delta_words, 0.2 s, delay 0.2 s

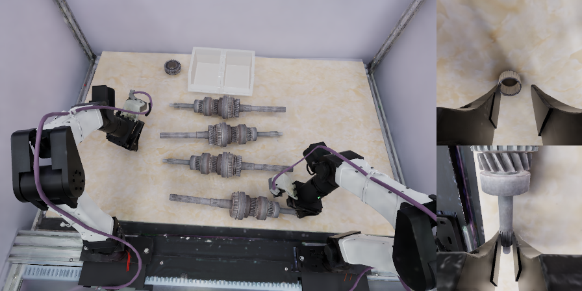R 245 814 197, -41 88 -22, 6 26 96, 17. L -300 814 430, 20 94 29, 88 -4 -46, 47. Camera 840, 0 89 46, 100 0 0

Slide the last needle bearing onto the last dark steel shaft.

R left 1 up 2 tipnear 1 cw 1 tipright 1 close 17 L left 8 up 8 near 8 tipnear 20 ccw 1 tipleft 12 open 1
